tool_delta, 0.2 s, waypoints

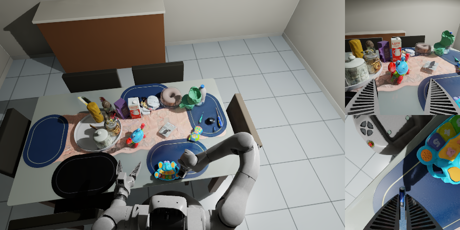R 118 1332 462, 15 97 20, -80 0 60, 12. L -268 1189 445, 4 36 93, 100 1 -4, 119. Camera 1380, 0 83 56, 100 1 0

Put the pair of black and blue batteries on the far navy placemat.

R498501491500500500488
